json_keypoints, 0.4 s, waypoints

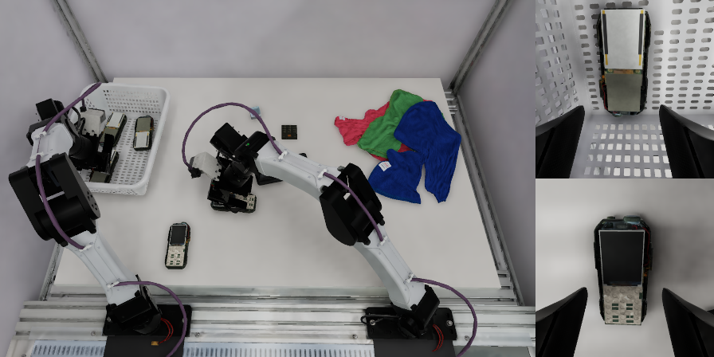R 315 118 37, 1 44 -90, 100 -8 -3, 74. L 389 506 63, 40 2 -92, -12 -99 -7, 74. Camera -171 11 964, 50 2 -86, 1 -100 -1
{"right": {"points": [314.5, 65.7, 145.2, 268.5, 121.8, 38.8, 362.1, 114.1, 35.7]}, "left": {"points": [341.4, 503.5, 173.2, 383.5, 459.2, 59.7, 394.8, 552.5, 66.6]}}

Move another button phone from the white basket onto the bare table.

{"right": {"points": [310.2, 66.4, 133.5, 265.8, 123.4, 26.7, 359.7, 116.4, 25.4]}, "left": {"points": [342.5, 503.9, 133.9, 383.9, 458.7, 20.4, 395.0, 552.2, 26.4]}}
